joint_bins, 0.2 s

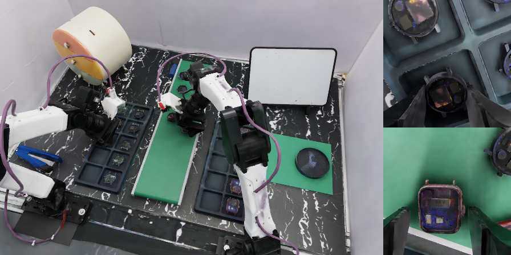R joints 32 129 108 -65 -30 -77, 354 -21 48, -20 45 -87, 93 38 -2, 54. L joints -10 76 36 -22 7 12, 260 247 23, 45 -19 -88, -38 -92 0, 36. Camera -192 -159 888, 54 13 -83, 23 -97 0

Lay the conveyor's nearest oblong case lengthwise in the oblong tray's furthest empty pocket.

128 129 129 128 128 128 157 128 128 128 128 128 128 67
